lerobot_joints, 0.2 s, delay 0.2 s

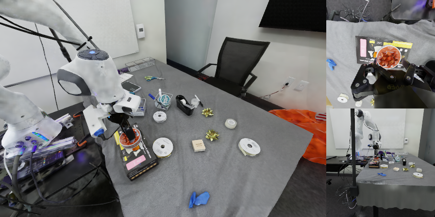R joints -12 12 -28 -146 13 157 -53, 336 -303 110, -1 -1 -100, -1 100 -1, 88. Camera 307 -655 536, 40 62 -67, 81 -58 -6
{"j1.pos": -11.7, "j2.pos": 11.8, "j3.pos": -28.0, "j4.pos": -146.2, "j5.pos": 13.3, "j6.pos": 156.6, "j7.pos": -53.3, "grip.pos": 100}

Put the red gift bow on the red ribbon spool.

{"j1.pos": -8.9, "j2.pos": 1.3, "j3.pos": -32.9, "j4.pos": -146.4, "j5.pos": 1.4, "j6.pos": 148.2, "j7.pos": -44.4, "grip.pos": 100}
